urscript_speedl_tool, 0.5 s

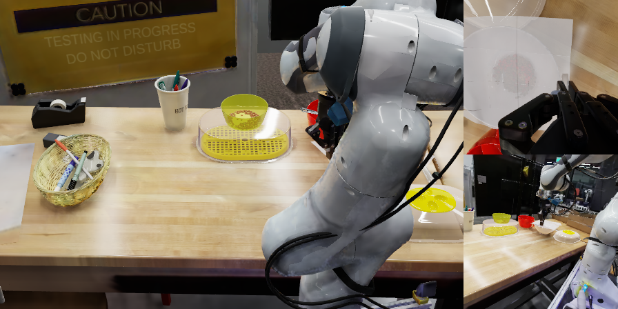R 227 813 1129, 4 100 -1, -91 4 -41, 8. Camera 917, 0 59 81, 100 0 0

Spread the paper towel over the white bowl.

speedl(in_tool([0.001, 0.003, 0.007, 0.00, 0.00, 0.00]), a=5)
rq_move(255)
